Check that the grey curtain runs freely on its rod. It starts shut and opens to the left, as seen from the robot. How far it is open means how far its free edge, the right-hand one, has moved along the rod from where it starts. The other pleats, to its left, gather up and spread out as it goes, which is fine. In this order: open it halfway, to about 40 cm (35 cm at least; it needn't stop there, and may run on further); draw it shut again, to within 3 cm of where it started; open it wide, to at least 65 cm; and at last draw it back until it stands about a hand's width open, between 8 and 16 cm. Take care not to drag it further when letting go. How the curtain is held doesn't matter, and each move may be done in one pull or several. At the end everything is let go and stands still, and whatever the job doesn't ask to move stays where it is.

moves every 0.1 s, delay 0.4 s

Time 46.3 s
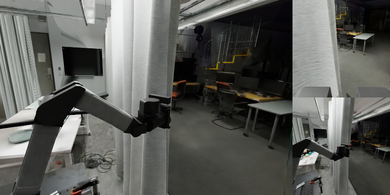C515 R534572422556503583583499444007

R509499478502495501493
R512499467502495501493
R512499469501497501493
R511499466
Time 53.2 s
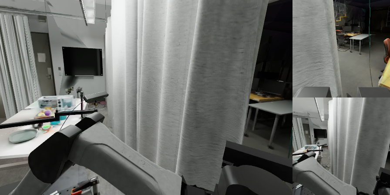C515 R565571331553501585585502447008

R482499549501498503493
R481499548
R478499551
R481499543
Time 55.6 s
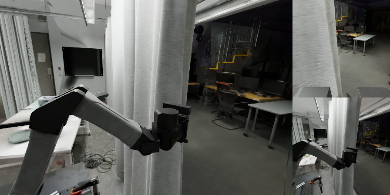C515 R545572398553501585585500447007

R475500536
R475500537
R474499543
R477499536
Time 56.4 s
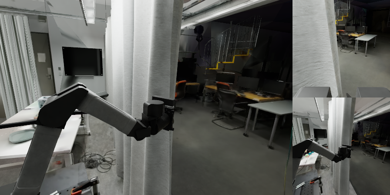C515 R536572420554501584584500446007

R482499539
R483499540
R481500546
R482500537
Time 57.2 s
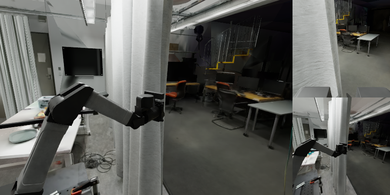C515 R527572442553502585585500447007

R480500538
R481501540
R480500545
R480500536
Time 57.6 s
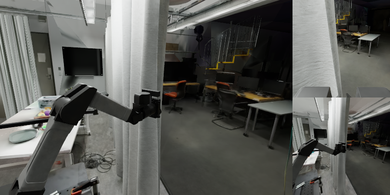C515 R524572453553502585585500447007

R479501537
R480501540
R479501546
R479501536
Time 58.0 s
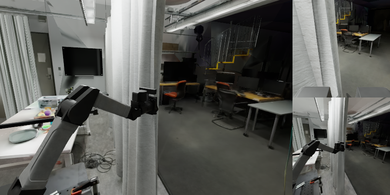C515 R520572464553502584585500447007

R478501537
R479502540
R478502545
R478502535
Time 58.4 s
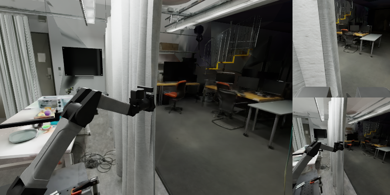C515 R517572476554503584584500446007

R478502531
R480502530
R483502527
R484502522
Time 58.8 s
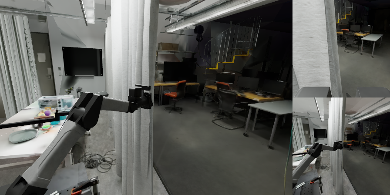C515 R513572487554503584584500446007

R487502509
R491502499
R496504483
R500504469
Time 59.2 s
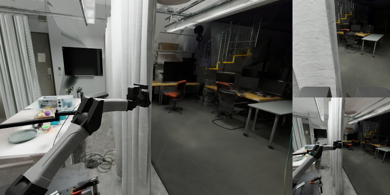C515 R511572494554503584584500446007

R505503458496499501493
R510503464496501501493
R519503458497503501493
R521503452497503501492
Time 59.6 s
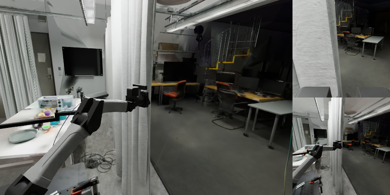C515 R509572492552500585585500448007

R521503447497503501492
R517502457497503501492
R516502457497503501492
R515502454497503501492
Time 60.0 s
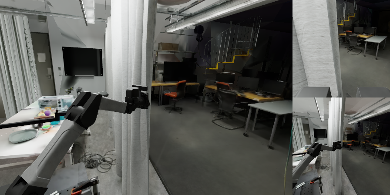C515 R511572483550500586586500450008

R515502448497502501492
R514502457497502501492
R515501455498503501492
R514501453498503501492
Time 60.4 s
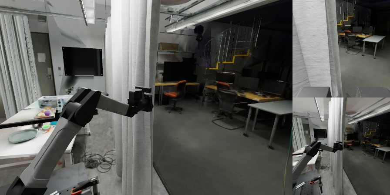C515 R515572472551501586586500449008

R514501448498502501492
R512501457498502501492
R512501456498502501492
R511501454498502501492
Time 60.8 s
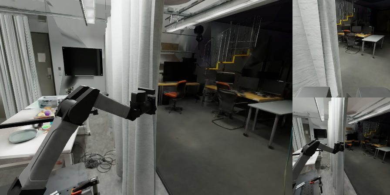C515 R520572460551501586586501449008

R511501449
R510500457498503500492
R510500456498503500492
R509500454
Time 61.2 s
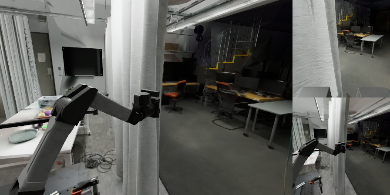C515 R524572449551501586586501449008

R510500449
R509500457
R509500456
R508500455
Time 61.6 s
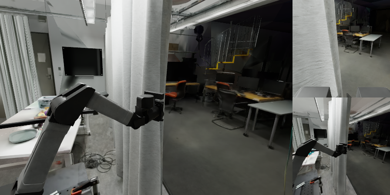C515 R528572438551501586586501449008

R509500450
R507500458
R506499458
R505499457
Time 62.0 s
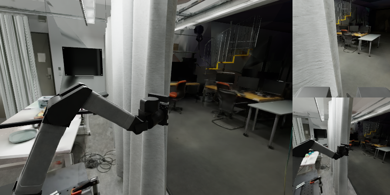C515 R533572427551502586586501449008

R507499451
R505499459
R505499458
R504499458
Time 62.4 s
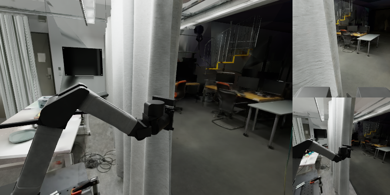C515 R537572416551502586586501449008

R506499453
R503499461
R504499461
R504499460
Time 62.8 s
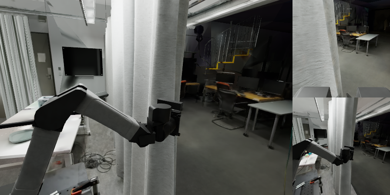C515 R542572404551501586586501449008

R507498454
R506498462
R508498462
R510497463
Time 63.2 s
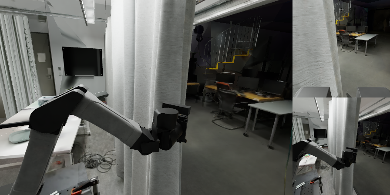C515 R545572393552501586586502448008

R513498459
R512497464
R511497467
R509497472
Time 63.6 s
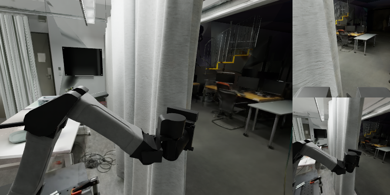C515 R547572381551502586586502449008

R509497475
R508497476
R508497478
R507498481
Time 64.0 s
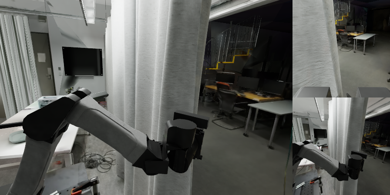C515 R551572371552501586586502448008

R506497483
R506497484
R505497487
R505497486
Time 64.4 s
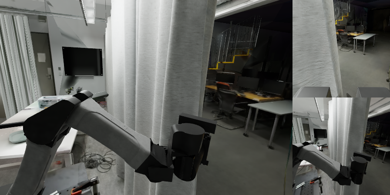C515 R553572366551501586586502449008

R505497486
R505497485
R505497487
R504497489
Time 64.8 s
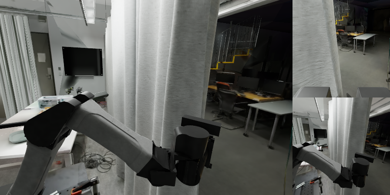C515 R553572363551501586586502449008

R504497491
R503498492
R503497492
R503498492
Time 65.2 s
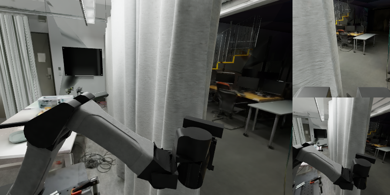C515 R554572362551501586586503449008

R503498493
R503498494
R503498496
R502498498
R502498499
R502498499
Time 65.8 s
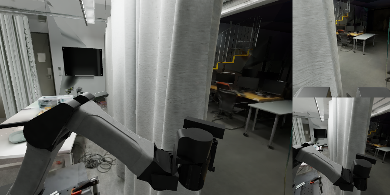C515 R554572360551501586586502449008

R502498499
R501498499
R501498500
R501498500
R501498500
R501498500
R501498500
hold
R500498500
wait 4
R500498500500500500522
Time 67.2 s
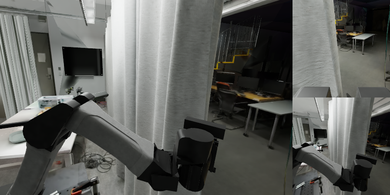C515 R554572360552502585585502448008

R500498500500500500522
R500499500500500500519
R498505502
R497506503
R497506503
R497506503
R494506498500499501514
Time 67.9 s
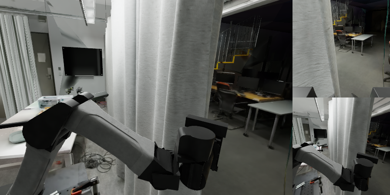C515 R555570359553501585585502447029

R490506492500499501514
R482505481500499501518
R476501470500499499511
R476494471500498498506
R476492475499497498506
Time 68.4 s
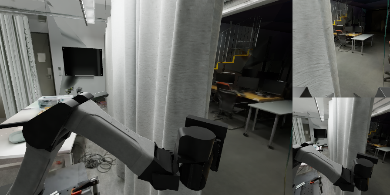C515 R555571359553501585585503447045

R476494482499496498508
R478497487500495499500
R480499489500495499506
R482500490500496499506
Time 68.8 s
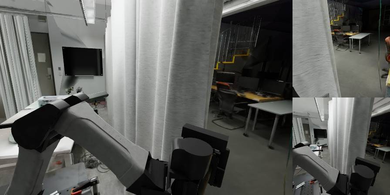C515 R550572348556501583583503444059

R483498492500496500500
R485497494500496499500
R486496495500497499500
R487498498500497500500
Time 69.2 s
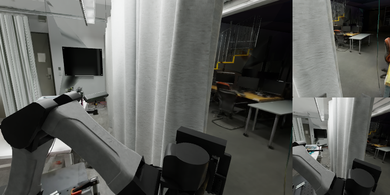C515 R546572343555501583583503445072

R488498497500497500500
R488498496500497500500
R488499495
R489499497
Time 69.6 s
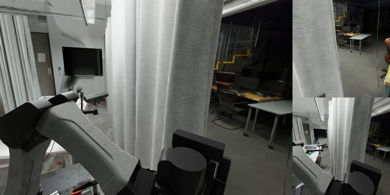C515 R544571340555501584584502445071

R490499500
R491499502
R491499502
R492499502
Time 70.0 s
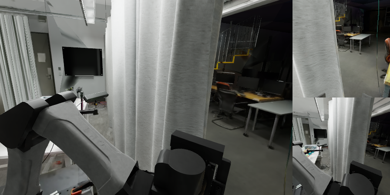C515 R543571338555501584584502445071

R492499502
R494499501
R496499500
R498500500
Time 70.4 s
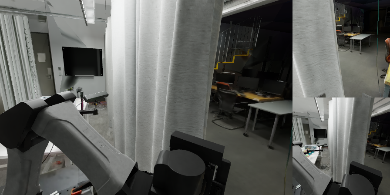C515 R543571338554501584584503446071

hold
hold
hold
hold
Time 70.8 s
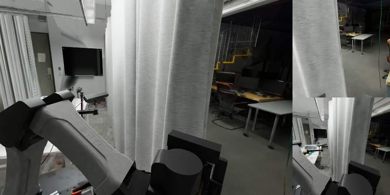C515 R541571339553501585585502447071

hold
hold
hold
hold
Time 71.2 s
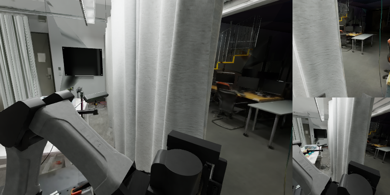C515 R541571339552501585585503448071

hold
hold
hold
hold
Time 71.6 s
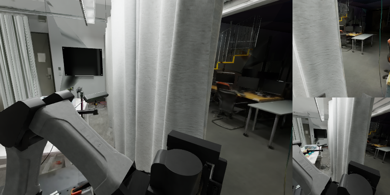C515 R541571339552501585585503448071

hold
hold
hold
hold
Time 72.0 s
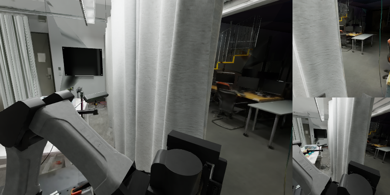C515 R541571339552501585585502448071

done
